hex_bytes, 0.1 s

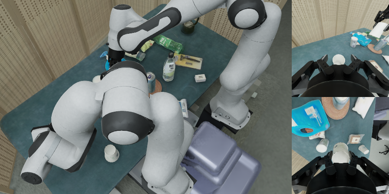R -146 889 666, -18 94 -29, 45 -18 -87, 57. L -379 954 433, -3 53 85, 98 -13 12, 85. Camera 1121, 1 86 52, 100 -1 0

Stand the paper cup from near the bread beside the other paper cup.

7ED7FA7D580776E7E152788085E7F07B882374F000
